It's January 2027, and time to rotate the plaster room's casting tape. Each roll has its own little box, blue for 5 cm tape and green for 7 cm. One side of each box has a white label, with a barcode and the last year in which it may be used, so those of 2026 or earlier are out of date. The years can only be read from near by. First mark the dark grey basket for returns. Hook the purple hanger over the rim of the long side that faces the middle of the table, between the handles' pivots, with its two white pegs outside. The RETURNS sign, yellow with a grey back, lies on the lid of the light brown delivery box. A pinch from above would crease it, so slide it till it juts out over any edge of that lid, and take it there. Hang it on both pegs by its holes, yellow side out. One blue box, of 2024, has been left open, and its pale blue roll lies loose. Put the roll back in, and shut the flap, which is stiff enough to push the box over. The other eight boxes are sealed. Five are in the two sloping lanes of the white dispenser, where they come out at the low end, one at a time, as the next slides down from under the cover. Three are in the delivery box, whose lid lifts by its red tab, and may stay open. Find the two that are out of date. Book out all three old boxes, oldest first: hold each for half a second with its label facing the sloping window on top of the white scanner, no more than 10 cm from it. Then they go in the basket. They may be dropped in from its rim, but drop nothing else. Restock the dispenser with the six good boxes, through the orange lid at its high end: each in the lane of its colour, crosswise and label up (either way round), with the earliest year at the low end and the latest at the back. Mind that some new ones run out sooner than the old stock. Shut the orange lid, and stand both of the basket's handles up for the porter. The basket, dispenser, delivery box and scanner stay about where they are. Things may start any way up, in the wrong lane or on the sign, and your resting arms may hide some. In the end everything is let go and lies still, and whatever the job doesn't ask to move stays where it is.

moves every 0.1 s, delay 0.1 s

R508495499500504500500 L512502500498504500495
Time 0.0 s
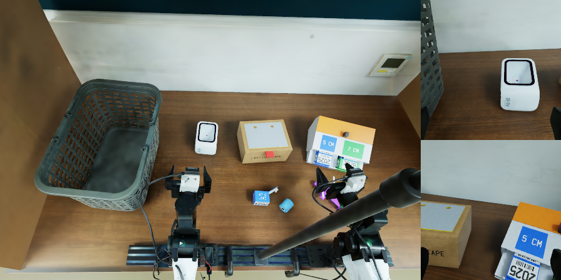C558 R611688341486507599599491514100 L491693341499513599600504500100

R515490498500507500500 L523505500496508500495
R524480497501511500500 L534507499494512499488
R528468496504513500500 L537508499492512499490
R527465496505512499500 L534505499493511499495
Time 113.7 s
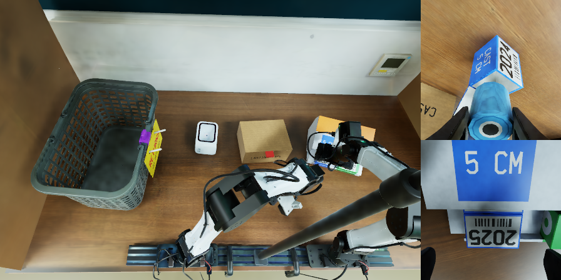C558 R625716364510592538596500474089 L556714331474592530431504428035

L499510495483501489500
L499508495481502486500
L500509494482502487500
L502510493484503489500
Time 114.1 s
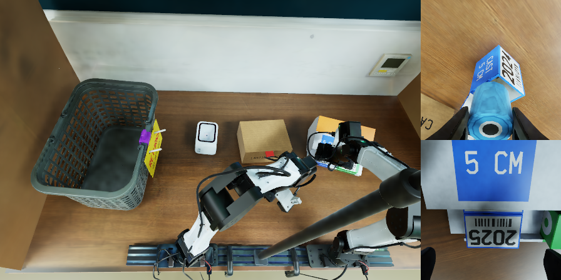C558 R625716364510592538596500474089 L556715331484597520433504426035

L502510492487503492500
L501511491488503494500
L500511491489503495500
L499512491489503496500
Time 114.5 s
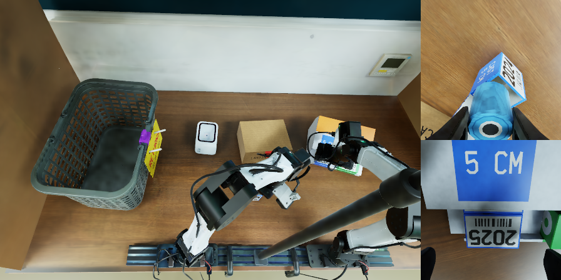C558 R625716364510592538596500474089 L557716332494599512433505426035

L499512491489503497500
L499513491490502497500
L499515491490502497500
L499517491490502497500
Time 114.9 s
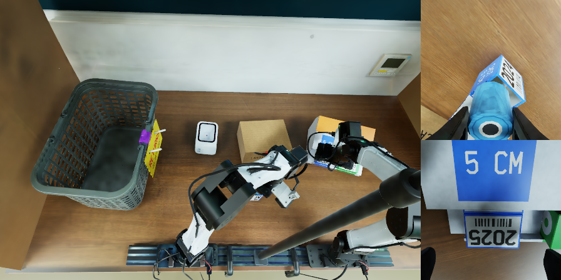C558 R625716364510592538596500474089 L557716332497599510432505427035

L497520491490502498500
L496522491490502499500
L493521491491501501500
L491519492492501503500
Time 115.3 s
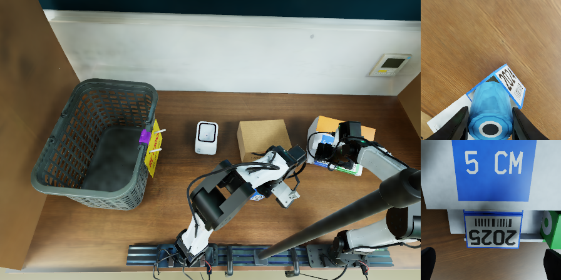C558 R625716364510592538596500474089 L559717331503600507432507427035

L492519492492501503500
L492518492492501503500
L492518492492501503500
L492518492492501503500
L492518492492501503500
L492518492492501503500
L492519492492501503500
L492519492492501503500
L492518492492501503500
L492518492492501503500
L492518492492501503500
L500500500500500500500
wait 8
L499500498503507499500
L497500496507514497500
L494500497509517496500
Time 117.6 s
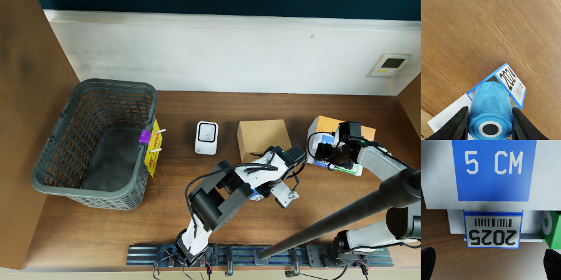C558 R625716364510592538596500474089 L558717332505599509431510429035

L491499498510518497500
L490499498510518497500
L490499498510517497500
L491499499509515497500
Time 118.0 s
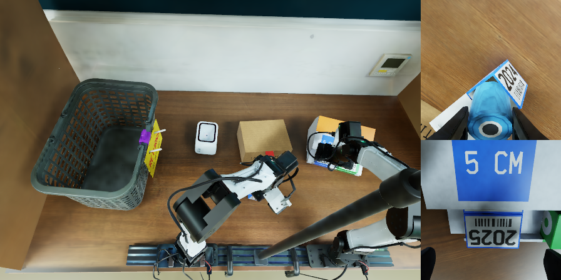C558 R625716364510592538596500474089 L556717330514597518422522442035

L492500499508513496500
L491500500506510495500
L490501501505507494500
L494501501502505495500
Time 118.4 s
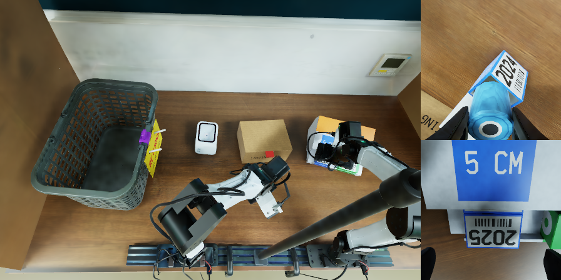C558 R625716364510592538596500474089 L553717330523594525418533453035

L498501499500504497500
L502501498499503499500
L503500499499503499500
L503500499
